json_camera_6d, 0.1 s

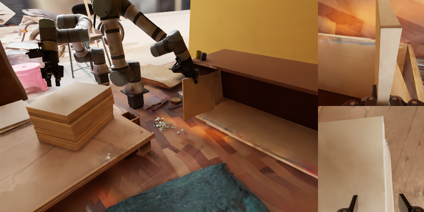R -547 -108 975, 5 99 10, -92 0 40, 61. L 220 -150 1150, 46 71 53, -65 -13 75, 12. Camera 614, -3 -87 -49
{"right": {"position": [-0.547, -0.108, 0.975], "rotation": [-0.393, 0.113, -0.913, -0.918, 0.002, 0.396], "gripper": 0.061}, "left": {"position": [0.220, -0.150, 1.150], "rotation": [-0.603, 0.691, -0.399, -0.649, -0.134, 0.749], "gripper": 0.012}}

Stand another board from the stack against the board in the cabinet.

{"right": {"position": [-0.547, -0.108, 0.975], "rotation": [-0.393, 0.114, -0.912, -0.918, 0.001, 0.396], "gripper": 0.060}, "left": {"position": [0.228, -0.157, 1.191], "rotation": [-0.584, 0.712, -0.389, -0.639, -0.108, 0.762], "gripper": 0.000}}
